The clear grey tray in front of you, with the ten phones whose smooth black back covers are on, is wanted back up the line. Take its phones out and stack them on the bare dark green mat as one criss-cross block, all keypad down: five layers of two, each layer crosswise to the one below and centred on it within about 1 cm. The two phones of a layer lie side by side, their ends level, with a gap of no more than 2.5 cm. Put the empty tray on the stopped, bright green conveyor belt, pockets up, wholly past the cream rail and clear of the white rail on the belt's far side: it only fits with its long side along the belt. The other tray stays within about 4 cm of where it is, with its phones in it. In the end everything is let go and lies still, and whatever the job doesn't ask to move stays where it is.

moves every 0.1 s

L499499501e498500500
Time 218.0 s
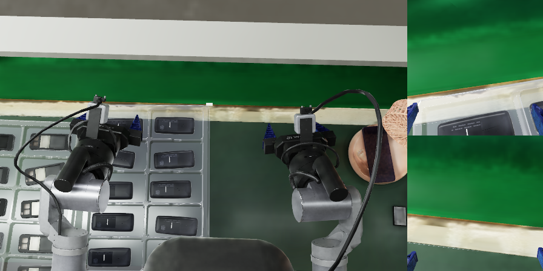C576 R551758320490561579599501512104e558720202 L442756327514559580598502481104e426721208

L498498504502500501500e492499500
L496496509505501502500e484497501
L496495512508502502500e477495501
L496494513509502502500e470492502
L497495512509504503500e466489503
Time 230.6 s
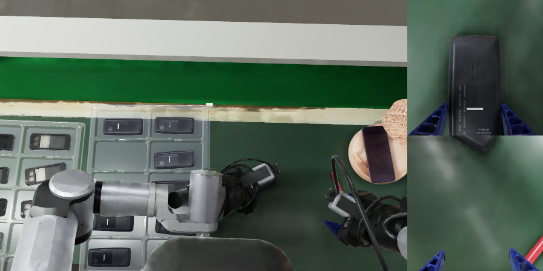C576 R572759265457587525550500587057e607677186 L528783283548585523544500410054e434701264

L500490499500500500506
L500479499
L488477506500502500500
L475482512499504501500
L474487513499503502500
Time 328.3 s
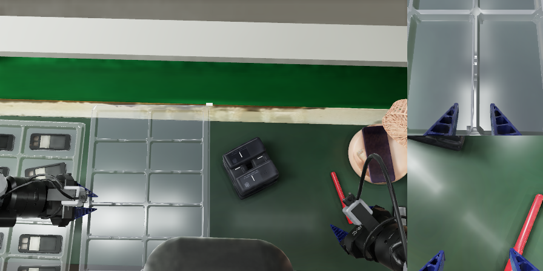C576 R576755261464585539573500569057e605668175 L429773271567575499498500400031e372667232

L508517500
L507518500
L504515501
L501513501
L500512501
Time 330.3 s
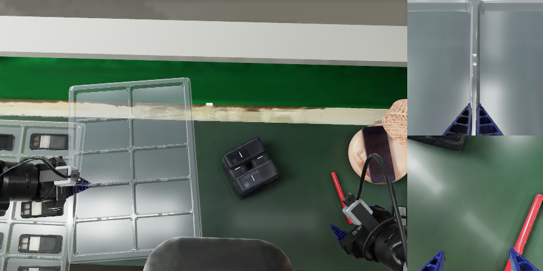C576 R576755261464585539573500569057e605668175 L423771284567574505508500400006e373669234

L484498529500493500495
L485499530501491500495
L486499534501489500495
L488499528500490500495
L493498526501489500495
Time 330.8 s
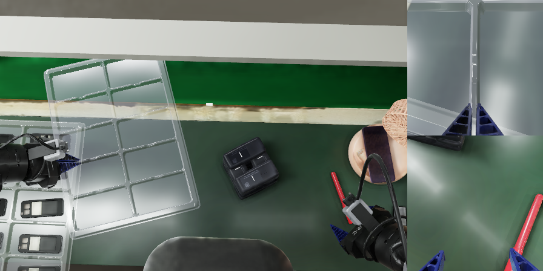C576 R576755261464585539573500569057e605668175 L416771299565574517526500403006e375673238

L495499528501486500495
L498498528501484500495
L501498525500484500495
L503498521500485500495
L502498521501485500495
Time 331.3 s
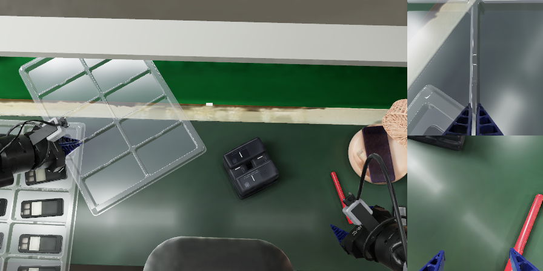C576 R576755261464585539573500569057e605668175 L416771312557574535553500415006e376673239

L502498521501485500495
L502499521500486500495
L502498522500486500495
L502498523501485501495
L504499523501485501495
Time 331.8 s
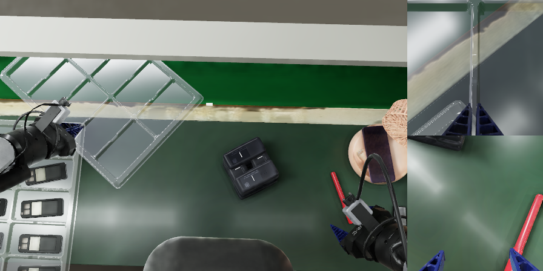C576 R576755261464585539573500569057e605668175 L416771323544575550576499435006e377670244

L505499523501486500495
L507500525501486500495
L510501527501486501495
L514502530501487501495
L513503532500486501495
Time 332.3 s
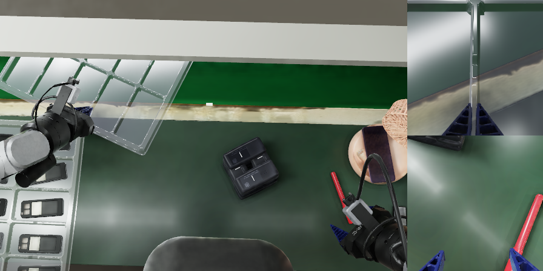C576 R576755261464585539573500569057e605668175 L422773337528574561592498460006e387664261

L507501521500492502495
L506500522501494502495e514504513
L509504528501489501495e521511516
L514502526501490499495
L513502526501491501495
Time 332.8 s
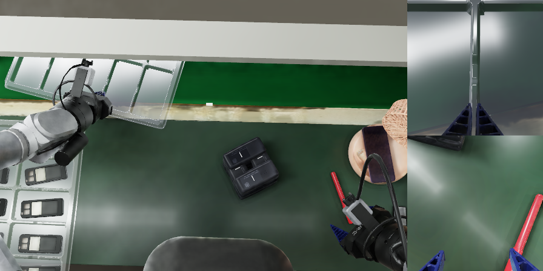C576 R576755261464585539573500569057e605668175 L428776348517575564597499476006e400666271

L509504527501489501495
L513502526502492501495
L505500518502495501495
L504500515501496501495
L503501514500495501495
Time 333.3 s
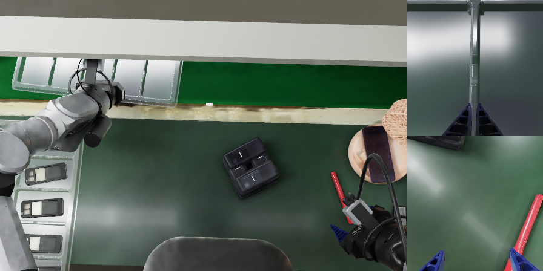C576 R576755261464585539573500569057e605668175 L433778357508575566599500488006e411670276

L505499513501496500495
L503499512501496500495
L502499510501497501495
L502499509501498501495e503508499
L501499509501497501495e501509498
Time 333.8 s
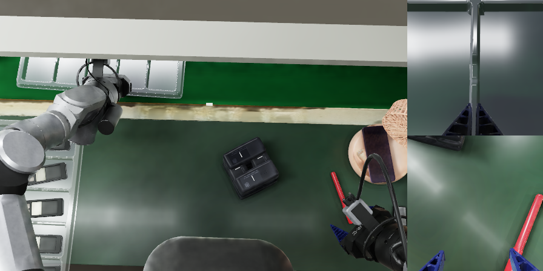C576 R576755261464585539573500569057e605668175 L435778362504574567600500493006e415673277

L502500508500496499495
L502500506
L500498505
L499498503e498503498
L499498502e497503498
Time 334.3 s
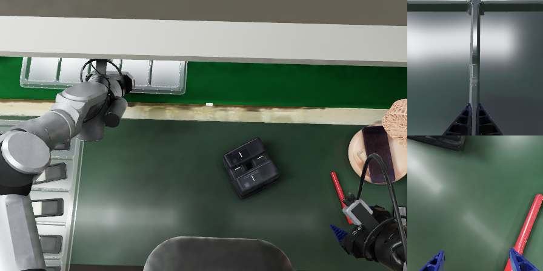C576 R576755261464585539573500569057e605668175 L437779363504575566600500495006e417675277

L497499501
L496499501
L497499501
L497499501
L498499501
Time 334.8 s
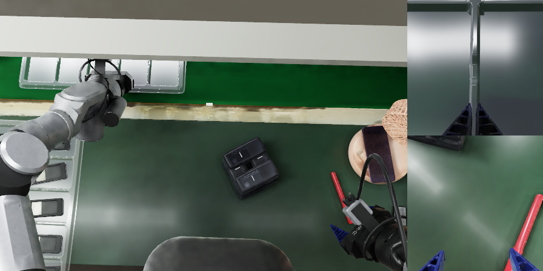C576 R576755261464585539573500569057e605668175 L436778363503575566600500496006e417675277

hold
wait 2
L500505502
L500510505
L502512503
L500510501e503516494
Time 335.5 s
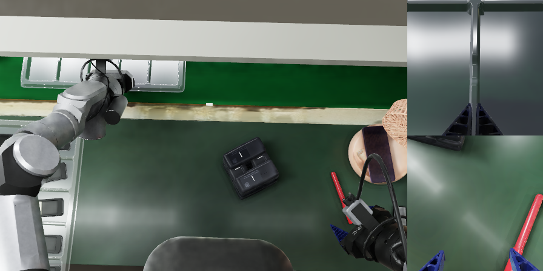C576 R576755261464585539573500569057e605668175 L436781365503574567600500495006e420679277

L500508500e499515493
L501507499
L502503500500499500525
L503502499500500500525
L504502499500500499517
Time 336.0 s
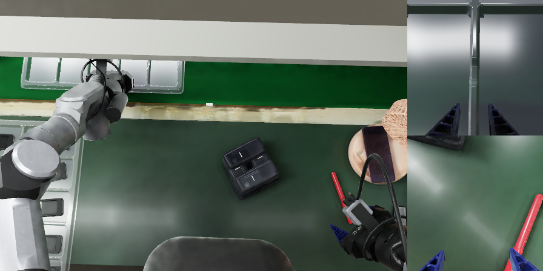C576 R576755261464585539573500569057e605668175 L435783366502574567600501497029e419682275

L503502498e498505497
L503492497
L501482494
L504468486
L507460477
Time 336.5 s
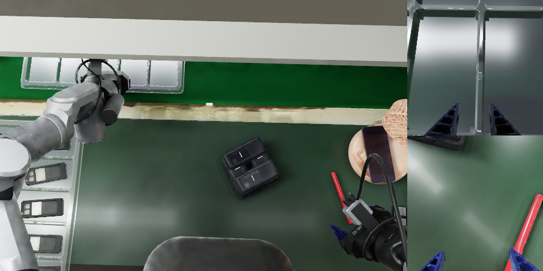C576 R576755261464585539573500569057e605668175 L434774361501574567600501498029e409675274

L509461467
L509464461
L509472465
L508477474e479489486
L507487487e489497491
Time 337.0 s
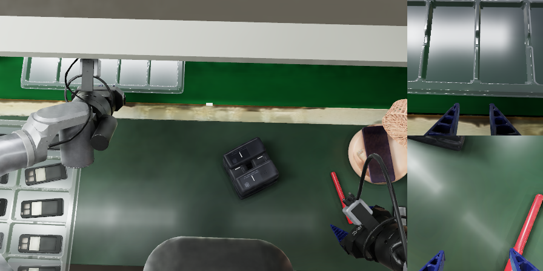C576 R576755261464585539573500569057e605668175 L434759346502574567600500498029e394664268

L504496496
L503498500
L502498501
L502498501
L502498501
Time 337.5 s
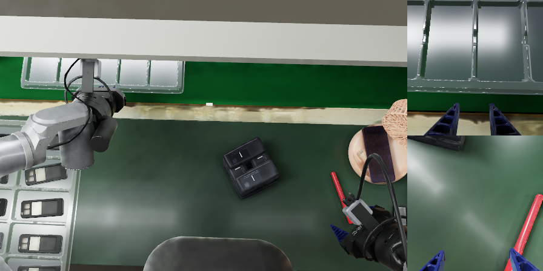C576 R576755261464585539573500569057e605668175 L435759345502574567600500497029e393664267

hold
hold
hold
hold
hold
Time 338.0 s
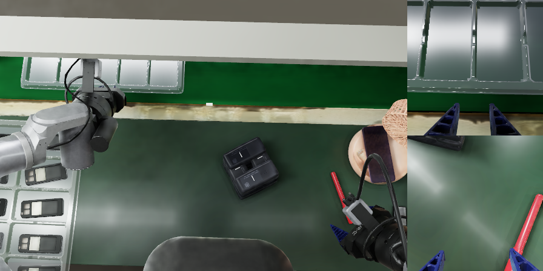C576 R576755261464585539573500569057e605668175 L435759345503574567600500497029e393664267

hold
hold
hold
hold
hold
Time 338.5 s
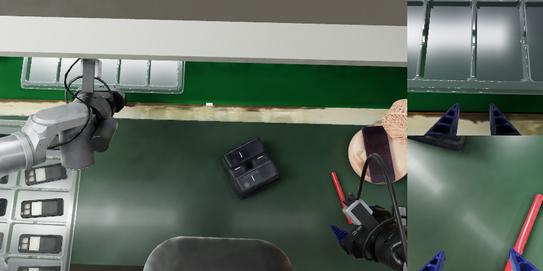C576 R576755261464585539573500569057e605668175 L435759345503574567600500497029e393664267

hold
hold
hold
hold
hold
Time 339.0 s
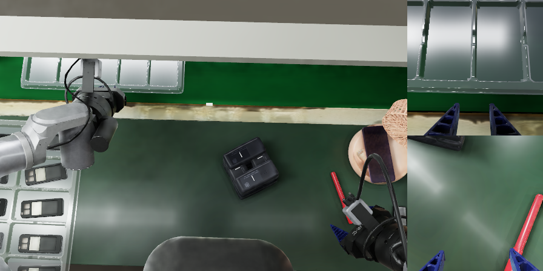C576 R576755261464585539573500569057e605668175 L435759345503574567600500497029e393664267

done
